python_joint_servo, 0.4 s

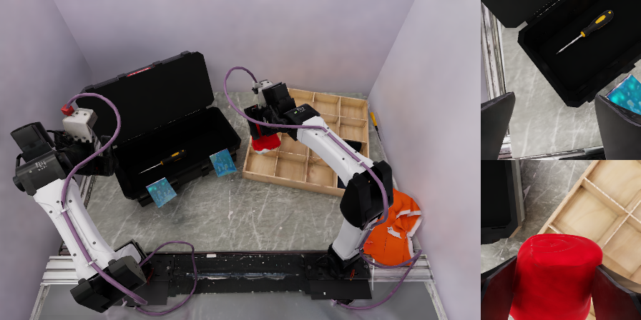R joints 30 101 92 -37 3 4, 404 -75 196, 62 31 -72, 44 -90 -2, 70. L joints 35 60 79 -68 32 32, 232 377 287, 76 -12 -64, -15 -99 1, 85. Camera -178 11 956, 52 -2 -86, -1 -100 1
right.servo_j([0.530, 1.766, 1.606, -0.650, 0.044, 0.068])
right.gripper.move(0.070)
left.servo_j([0.615, 1.054, 1.372, -1.186, 0.566, 0.557])
left.gripper.move(0.085)

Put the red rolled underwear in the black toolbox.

right.servo_j([0.654, 1.820, 1.707, -0.520, 0.049, 0.067])
right.gripper.move(0.031)
left.gripper.move(0.086)
